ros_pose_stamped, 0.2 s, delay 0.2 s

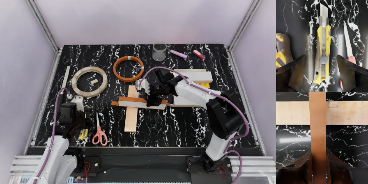R 290 -24 86, 1 69 -72, 100 -4 -2, 22. L 201 304 58, 66 1 -75, 2 -100 -1, 62. Camera -174 7 949, 52 2 -85, 1 -100 -2
right_pose: {position: {x: 0.2900, y: -0.0238, z: 0.0863}, orientation: {x: -0.672, y: -0.640, z: -0.261, w: 0.265}}
right_gripper: {position: 0.0219}
left_pose: {position: {x: 0.2013, y: 0.3041, z: 0.0583}, orientation: {x: -0.936, y: -0.006, z: -0.351, w: 0.005}}
left_gripper: {position: 0.0622}

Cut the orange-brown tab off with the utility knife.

right_pose: {position: {x: 0.2924, y: -0.0261, z: 0.0619}, orientation: {x: -0.675, y: -0.640, z: -0.261, w: 0.257}}
right_gripper: {position: 0.0000}
left_pose: {position: {x: 0.2116, y: 0.3042, z: 0.0356}, orientation: {x: -0.926, y: -0.007, z: -0.376, w: 0.005}}
left_gripper: {position: 0.0618}
